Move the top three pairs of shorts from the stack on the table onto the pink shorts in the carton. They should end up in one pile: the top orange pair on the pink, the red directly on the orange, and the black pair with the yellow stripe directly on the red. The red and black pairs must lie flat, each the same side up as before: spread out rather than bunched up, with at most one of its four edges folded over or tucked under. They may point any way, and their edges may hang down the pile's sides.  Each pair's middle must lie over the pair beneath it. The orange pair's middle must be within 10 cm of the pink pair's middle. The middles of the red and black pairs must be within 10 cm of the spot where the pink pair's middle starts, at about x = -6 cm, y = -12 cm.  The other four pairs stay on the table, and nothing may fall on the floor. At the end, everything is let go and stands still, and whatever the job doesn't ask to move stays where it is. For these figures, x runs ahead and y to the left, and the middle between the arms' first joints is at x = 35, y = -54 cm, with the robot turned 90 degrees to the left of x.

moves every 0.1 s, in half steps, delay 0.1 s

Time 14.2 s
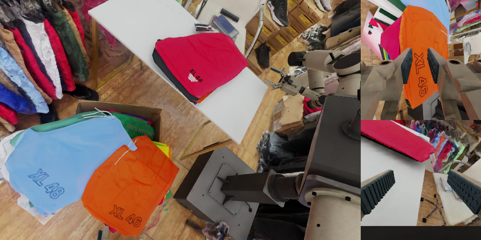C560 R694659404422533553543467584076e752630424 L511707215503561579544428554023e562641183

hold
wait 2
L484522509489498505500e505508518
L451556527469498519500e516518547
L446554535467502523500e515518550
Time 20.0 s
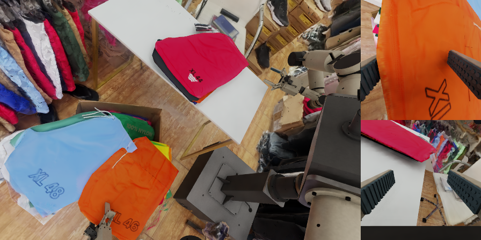C560 R694659404422533553543467584076e752630424 L506729231492572569556446563076e571649189

hold
hold
L505498507e505504507
L513494518e516512520
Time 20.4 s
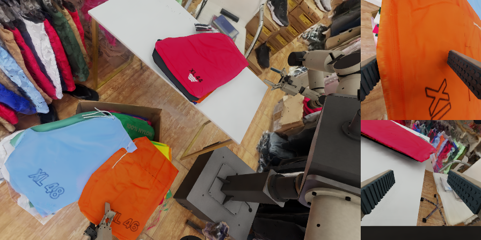C560 R694659404422533553543467584076e752630424 L506729231492572569556446563076e571649190

L514492520e519514523
L508496511e508506511
hold
hold
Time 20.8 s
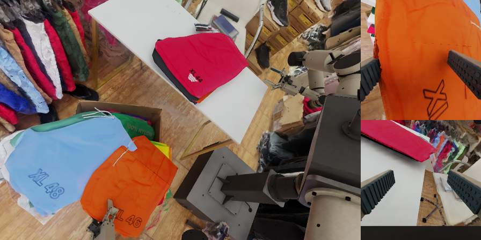C560 R694659404422533553543467584076e752630424 L508728234492572569556446563076e574651193

hold
hold
L505480514505500497500e499500506
L519432541515500487500e502500523
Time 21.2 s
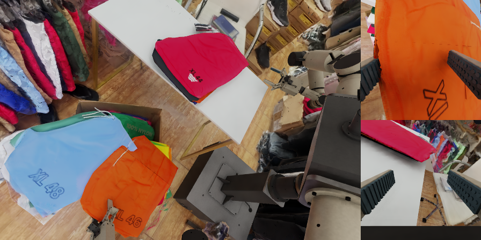C560 R694659404422533553543467584076e752630424 L508727235493572569555445563076e574651194

L530400554520500484500e506502537
L527418542515500487500e507502531
L513466518507500495500e502500513
L501494504
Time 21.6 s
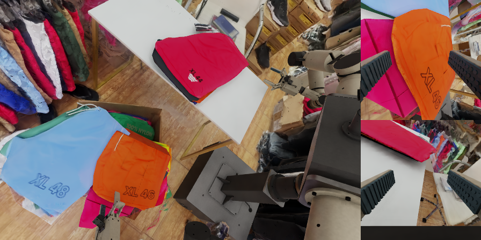C560 R694659404422533553543467584076e752630424 L514712243500564577549433556077e575651199

hold
hold
hold
hold
